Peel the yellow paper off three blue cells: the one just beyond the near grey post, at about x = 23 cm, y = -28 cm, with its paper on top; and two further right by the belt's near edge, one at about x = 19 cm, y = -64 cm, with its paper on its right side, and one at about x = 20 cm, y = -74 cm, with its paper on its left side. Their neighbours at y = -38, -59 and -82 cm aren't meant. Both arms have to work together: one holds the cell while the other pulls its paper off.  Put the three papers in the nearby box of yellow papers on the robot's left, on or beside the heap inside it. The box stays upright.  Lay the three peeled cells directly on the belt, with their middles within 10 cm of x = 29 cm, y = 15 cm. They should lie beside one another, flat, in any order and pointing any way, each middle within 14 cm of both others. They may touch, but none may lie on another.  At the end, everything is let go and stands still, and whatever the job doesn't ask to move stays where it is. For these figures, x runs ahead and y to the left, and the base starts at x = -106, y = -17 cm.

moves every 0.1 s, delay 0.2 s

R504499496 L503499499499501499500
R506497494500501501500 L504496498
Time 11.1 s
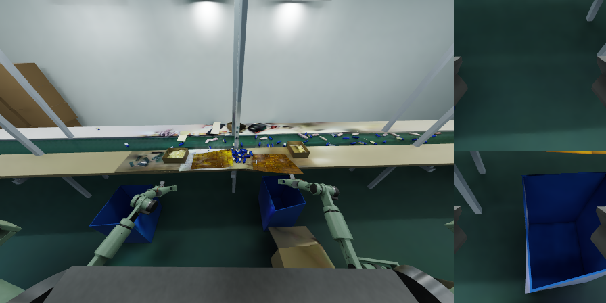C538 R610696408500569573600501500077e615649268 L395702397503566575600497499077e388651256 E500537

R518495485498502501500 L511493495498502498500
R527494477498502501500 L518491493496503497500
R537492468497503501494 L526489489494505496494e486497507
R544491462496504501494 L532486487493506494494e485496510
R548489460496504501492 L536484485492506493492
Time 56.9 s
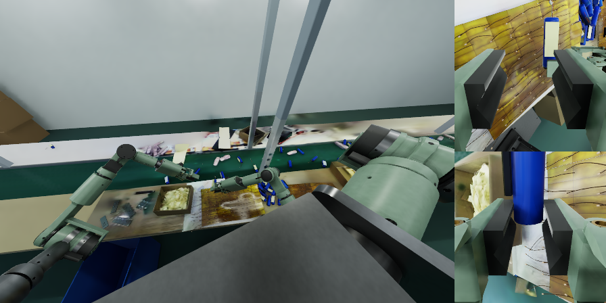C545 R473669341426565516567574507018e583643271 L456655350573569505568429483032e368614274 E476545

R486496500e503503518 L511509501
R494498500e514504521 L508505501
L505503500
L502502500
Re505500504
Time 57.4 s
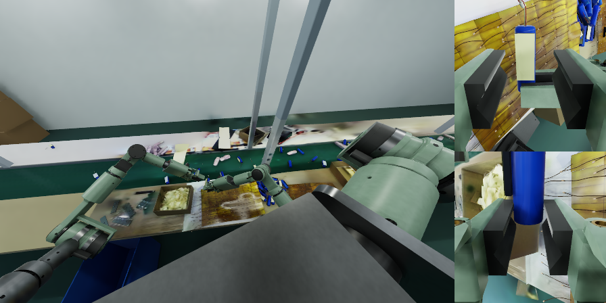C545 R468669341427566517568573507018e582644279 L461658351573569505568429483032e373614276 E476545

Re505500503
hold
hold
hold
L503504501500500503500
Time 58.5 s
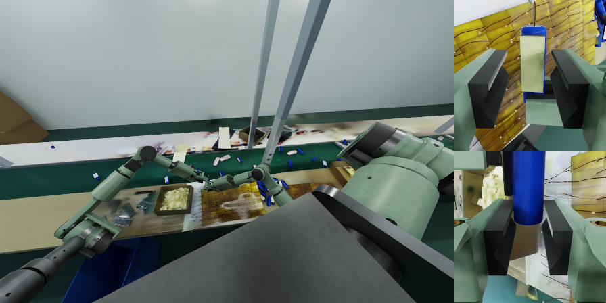C545 R467669341427566517567573507018e583644280 L466664351566575504574435483029e377613278 E476545

L501501500500500500495e497497501
L500500500500500500494e496497501
L499500500500500500494
L500500500500500500495
L500500500500500500494
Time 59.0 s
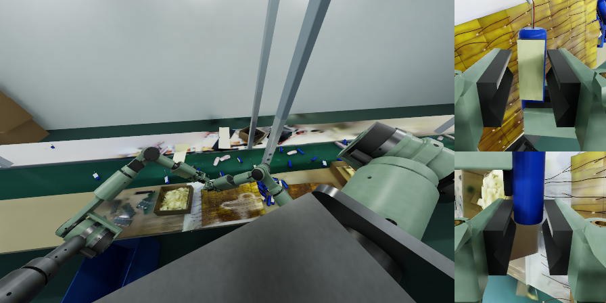C545 R467669341427566517567574507018e583644280 L467665351566575504574435483021e378613279 E476545

L500500500500500500494
L500500500500500500495
L500500500500500500494
L500499500500500500495
L500500500500500500495
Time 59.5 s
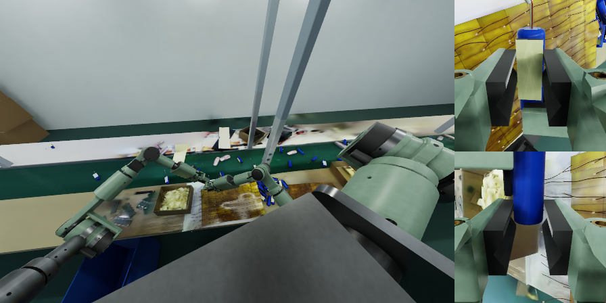C545 R467669341427566517567574507018e583644280 L467665351566575504574435483017e378613279 E476545

L498498501500500500507
L496495501
L495495501
L496496501
L497496500
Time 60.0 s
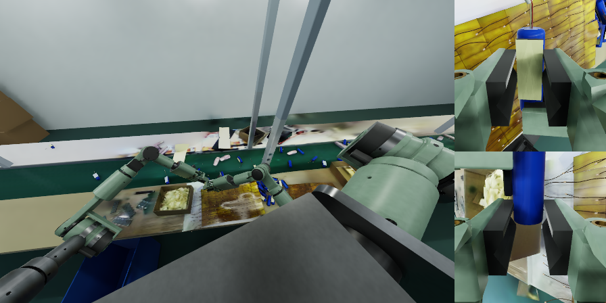C545 R467668341426565517567574507018e582644280 L466664351567575504574435483017e377612279 E476545

L497497500
L497497501
L497497501e493495502
R501502500 L496497501e492494502
R502502500 L496497501
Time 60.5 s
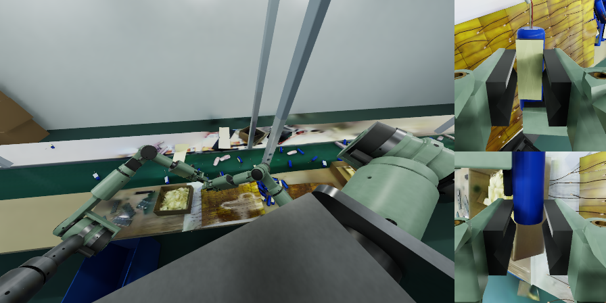C545 R466667341425564517566575508018e582644280 L465663351567575503574435483017e376611279 E476545

R502502500 L497497502
R502502500 L496497502
R502502499 L496497501
R502503499 L496496501
R503504500 L496497502
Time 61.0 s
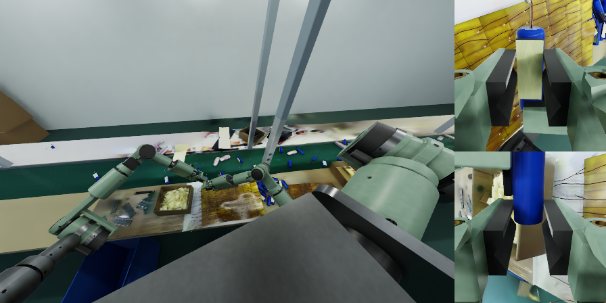C545 R465666341424563517565575510018e582644280 L464661351567574503574434483017e374610280 E476545

R503504500 L496497502
R503503500 L495497502
R503504500 L495497502
R503504500 L496497502
R503504500 L496498502
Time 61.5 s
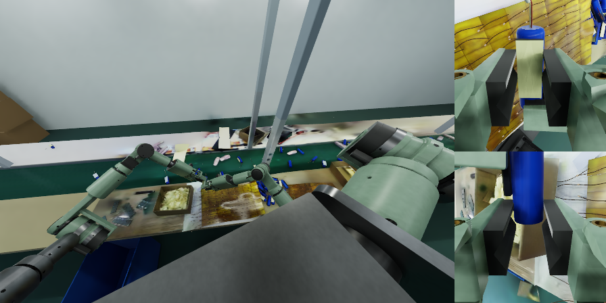C545 R465665341424563517565575511018e582644280 L463660350567574503574434484017e374610280 E476545

R503505500498502499490 L497498502
R504505499 L498499502
R504504499497502499490 L498499502
R503504500497502499490 L498499502
R503505500 L497499502
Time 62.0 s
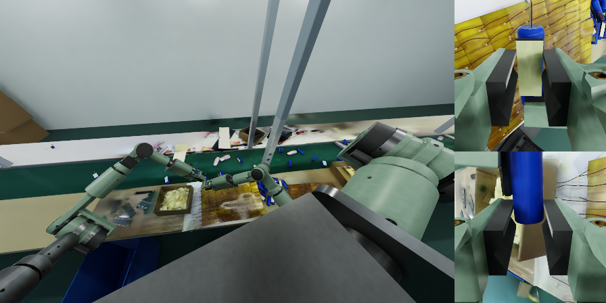C545 R466667341425565517566575507018e582644280 L462660351566575503574435483016e373609280 E476545

hold
hold
hold
R499504505 L496496499
R499508510500501499490 L492493499
R497516522499503495490 L481490496500499501500
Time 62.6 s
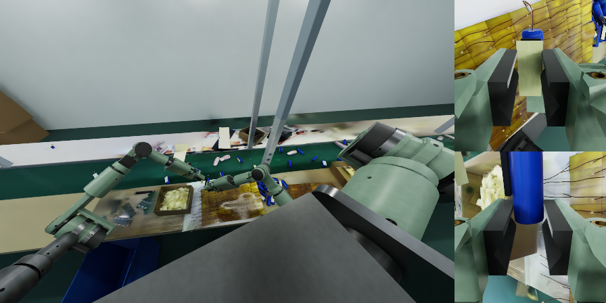C545 R467670341427566517568573506018e582644282 L461659352566575504574435483016e371609279 E476545

R495524531499505493490e489501532 L471488492500498502500
R488526543498508489490e473498543 L458494486500493506500
R483528552498510485490 L449503480500489509500
R473520557498512482490 L446515477500487512500
R468517556497513480490 L448524476500485514500
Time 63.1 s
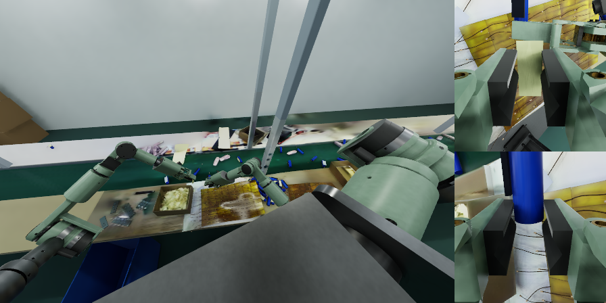C545 R464683360441578522579561495018e570642297 L444655347560579511580441491016e361611273 E476545

R467513553498512483490e434464559 L459528480500488511500e486517468
R471515548498510485490e445459557 L468529484500491508500e493517472
R478520540499506490490 L477531489500493506500
R483523534500503496490 L483532493500496504500
R489523524 L489529496
